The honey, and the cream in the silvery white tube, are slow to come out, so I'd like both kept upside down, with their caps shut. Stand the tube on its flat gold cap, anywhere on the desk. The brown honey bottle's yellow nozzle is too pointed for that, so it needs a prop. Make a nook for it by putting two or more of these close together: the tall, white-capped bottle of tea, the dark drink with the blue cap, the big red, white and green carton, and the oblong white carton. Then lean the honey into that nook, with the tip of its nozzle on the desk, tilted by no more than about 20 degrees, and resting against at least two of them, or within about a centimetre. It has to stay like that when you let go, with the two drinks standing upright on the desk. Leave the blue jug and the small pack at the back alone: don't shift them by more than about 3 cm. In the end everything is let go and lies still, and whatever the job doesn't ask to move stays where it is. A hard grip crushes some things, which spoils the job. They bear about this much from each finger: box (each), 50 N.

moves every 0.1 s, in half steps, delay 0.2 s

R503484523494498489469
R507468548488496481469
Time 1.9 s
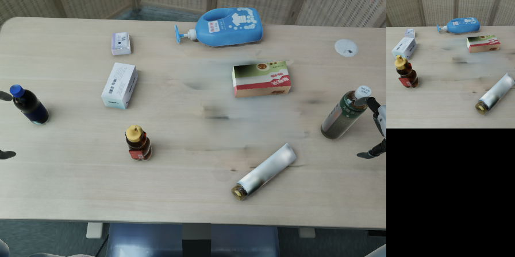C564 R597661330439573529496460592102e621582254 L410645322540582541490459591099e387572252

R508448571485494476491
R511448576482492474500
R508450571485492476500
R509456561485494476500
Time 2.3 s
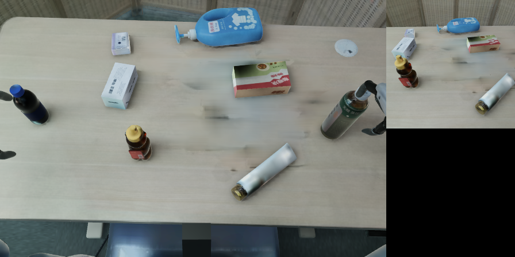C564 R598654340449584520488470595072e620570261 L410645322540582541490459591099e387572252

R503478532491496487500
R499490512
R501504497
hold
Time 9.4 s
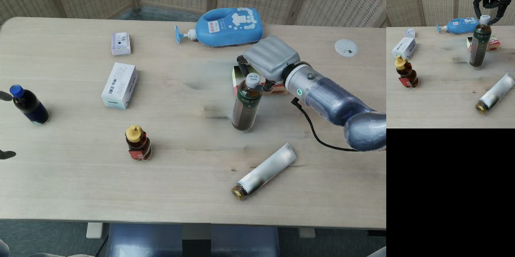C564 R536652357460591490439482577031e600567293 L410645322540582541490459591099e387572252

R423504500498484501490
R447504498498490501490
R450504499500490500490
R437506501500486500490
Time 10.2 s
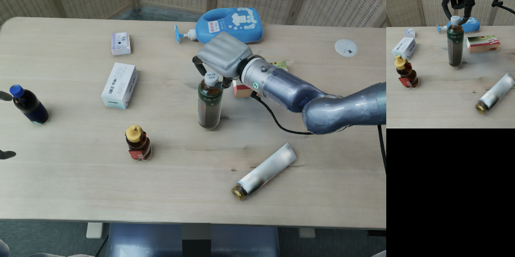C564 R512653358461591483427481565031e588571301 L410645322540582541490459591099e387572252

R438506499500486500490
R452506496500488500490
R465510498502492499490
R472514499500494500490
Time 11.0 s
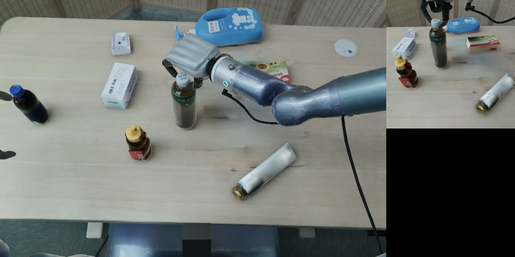C564 R496655359463591480420480557031e580576305 L410645322540582541490459591099e387572252

R495510498
R495516496
R495518496
R498516496499498498490
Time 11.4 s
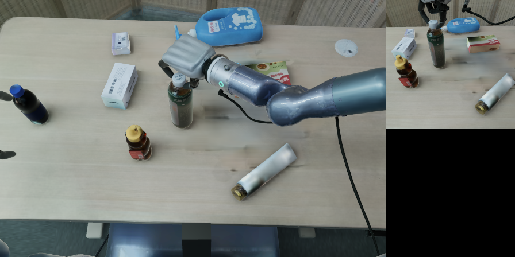C564 R494657359463591480420479556031e578577306 L410645322540582541490459591099e387572252

R502510499
R501508497
R500508496
R501506497
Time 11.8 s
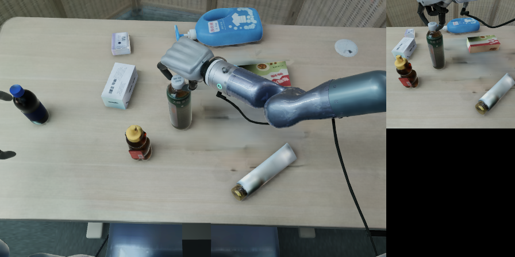C564 R494658359463591480419480555031e578579306 L410645322540582541490459591099e387572252

R501506497
R501506497
R501504497
hold
hold
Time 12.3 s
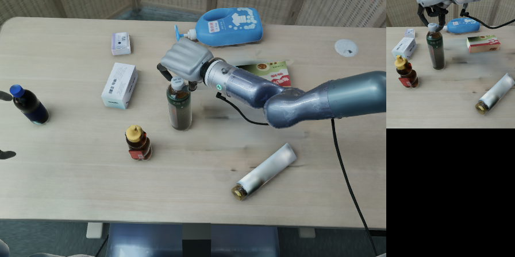C564 R493659359464591479419480555031e577579306 L410645322540582541490459591099e387572252

R502502499500500500530
R502502499500500500530
R500500500500500500518
R501504497498500501506
hold
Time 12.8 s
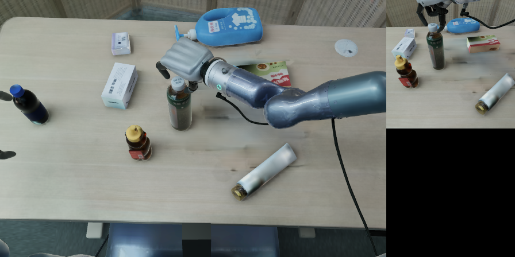C564 R493658359463591480419480555045e578579306 L410645322540582541490459591099e387572252

hold
hold
R499484494
R500466491
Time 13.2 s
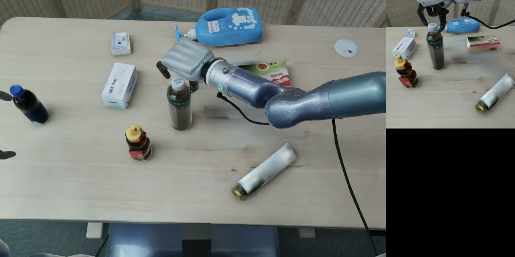C564 R494659359463591480419479555047e578579306 L410645322540582541490459591099e387572252

R500444496
R501432497
R501428497
R501430497
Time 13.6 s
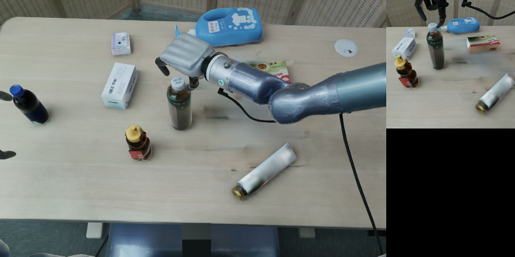C564 R494651357463591479419480555047e579572306 L410645322540582541490459591099e387572252

R499460498
R500486500
hold
hold
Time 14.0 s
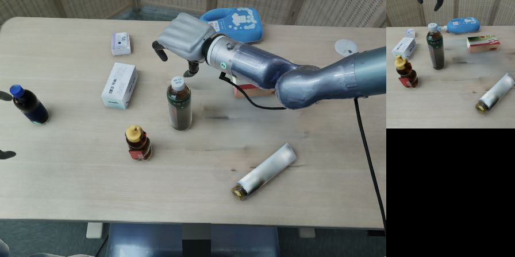C564 R493640357463591480419479555047e579562304 L410645322540582541490459591099e387572252

hold
hold
R525500482496502500532
R548500463489506501532
R544500472491506500516
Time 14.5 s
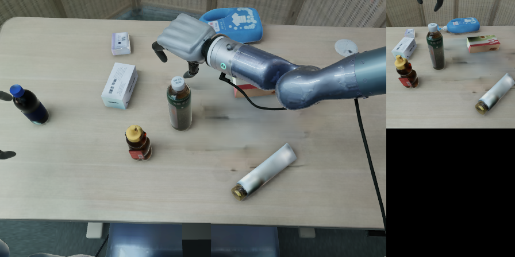C564 R494640356463590479419480555055e580562304 L410645322540582541490459591099e387572252

R542504473492508502505
R550508462490508503500
R559514458488508502500
R538506478494506501500
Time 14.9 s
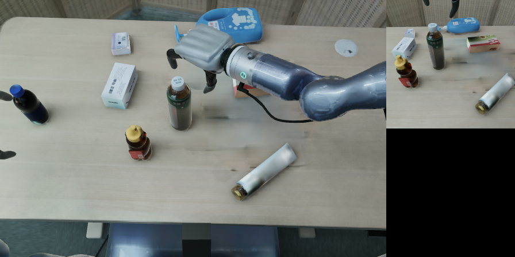C564 R503641349461588474422483560076e587559300 L410645322540582541490459591099e387572252

R534516478494506501500
R542526469492506502500
R554534460489508501500
R535520477494506501500
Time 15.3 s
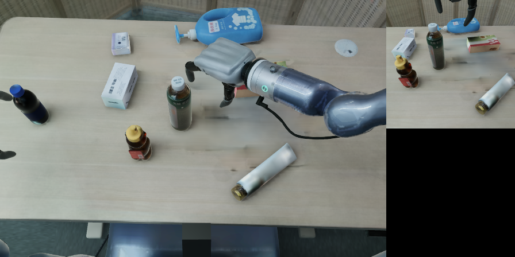C564 R512644342459586470425486564076e593558296 L410645322540582541490459591099e387572252

R532526479494506501500
R537536471494506501500
R544548463490506503500
R527532474495504503500
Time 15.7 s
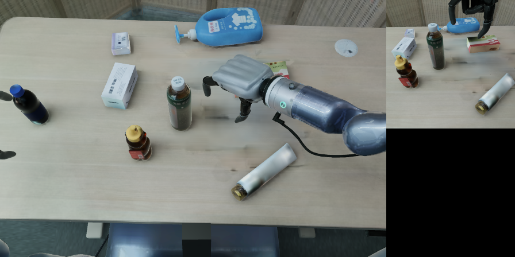C564 R521650336457584468428489568076e599561292 L410645322540582541490459591099e387572252

R527536479496504500500
R533544476494506501500
R540556470492506502500
R525538480494504501500
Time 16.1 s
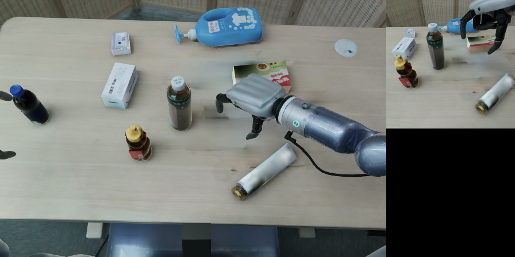C564 R527658331455582465430492571076e605567289 L410645322540582541490459591099e387572252

R524538481496504500500
R527548479496504502500
R535562472494506501500
R524540481
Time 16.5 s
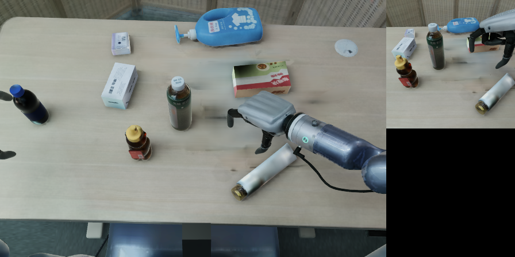C564 R534667326452580463433494574076e608574285 L410645322540582541490459591099e387572252

R520540483496504502500
R524548481495504503500
R526554477494504501500
R520542483
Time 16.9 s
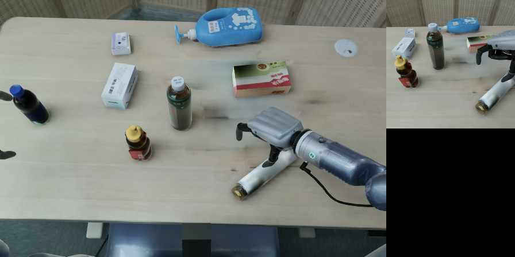C564 R539677322450578462436496577076e611581281 L410645322540582541490459591099e387572252

R515534485497502499500
R512528489
R509522491498502501500
R508518494
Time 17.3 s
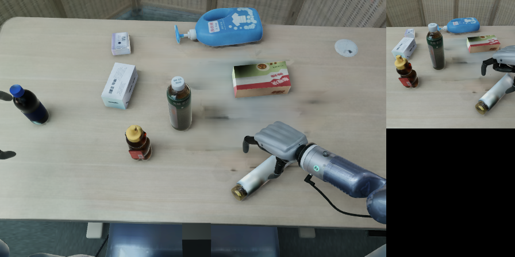C564 R544685318450577461438499578076e612587278 L410645322540582541490459591099e387572252

R504514495
R504512495498502501500
R503512494
R504512495
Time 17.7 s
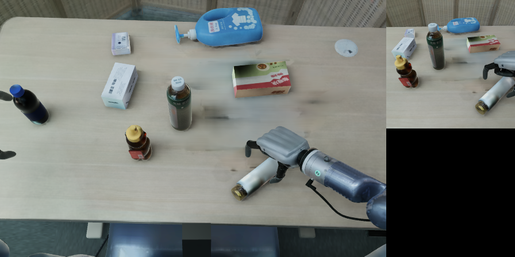C564 R545688317449577461438499579076e612589277 L410645322540582541490459591099e387572252

R504512495
R504508498
hold
hold
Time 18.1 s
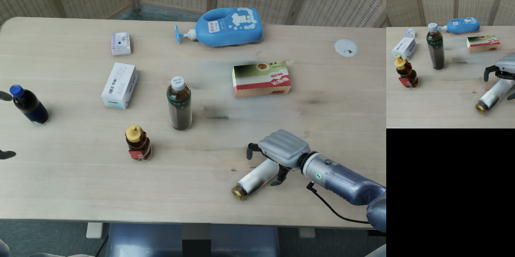C564 R546691316449576460439500579076e612591277 L410645322540582541490459591099e387572252

hold
R497516499
R496532497
R498522496
R497518499
